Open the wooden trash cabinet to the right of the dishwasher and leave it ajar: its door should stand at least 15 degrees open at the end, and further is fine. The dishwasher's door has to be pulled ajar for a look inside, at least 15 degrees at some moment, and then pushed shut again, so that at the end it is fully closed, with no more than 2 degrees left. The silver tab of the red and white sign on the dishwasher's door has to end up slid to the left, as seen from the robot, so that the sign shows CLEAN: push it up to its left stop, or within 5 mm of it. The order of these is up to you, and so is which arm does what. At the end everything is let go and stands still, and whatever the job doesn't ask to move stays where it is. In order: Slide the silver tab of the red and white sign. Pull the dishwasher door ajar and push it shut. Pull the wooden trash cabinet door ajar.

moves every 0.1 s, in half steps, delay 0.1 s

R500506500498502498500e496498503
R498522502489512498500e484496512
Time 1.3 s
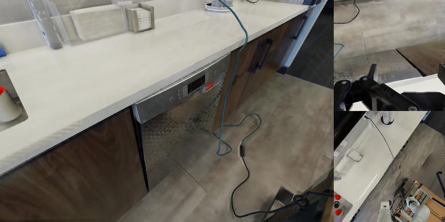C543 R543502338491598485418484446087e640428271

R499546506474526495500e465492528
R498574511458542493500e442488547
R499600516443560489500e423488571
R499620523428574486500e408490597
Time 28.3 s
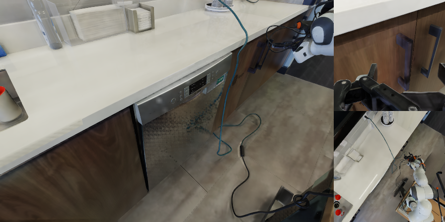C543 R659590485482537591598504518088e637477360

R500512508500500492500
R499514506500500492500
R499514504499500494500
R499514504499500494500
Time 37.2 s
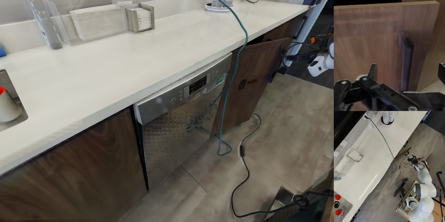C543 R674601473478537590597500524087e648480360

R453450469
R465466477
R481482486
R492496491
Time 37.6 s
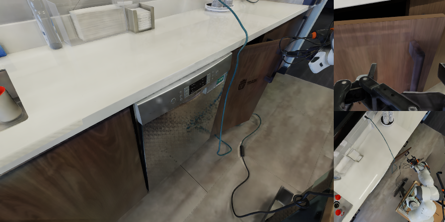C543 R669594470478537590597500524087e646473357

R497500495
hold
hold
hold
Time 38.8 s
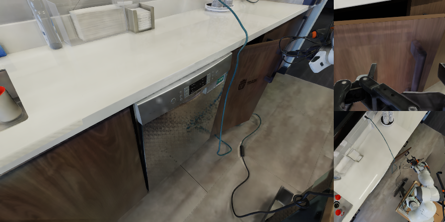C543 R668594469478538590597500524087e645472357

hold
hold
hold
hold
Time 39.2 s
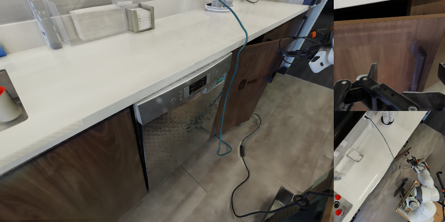C543 R668594469478538590597500524087e645472357

hold
hold
hold
hold
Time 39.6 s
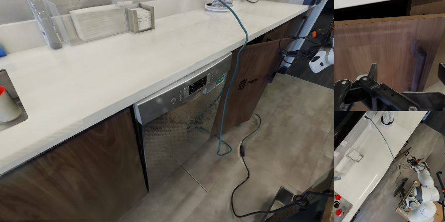C543 R668594469478538590597500524087e645472357

hold
hold
hold
hold
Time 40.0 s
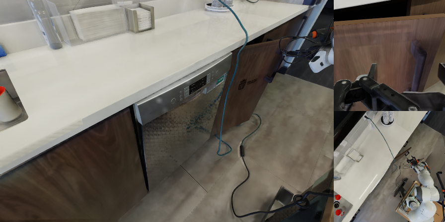C543 R668594469478538590597500524087e645472357

done
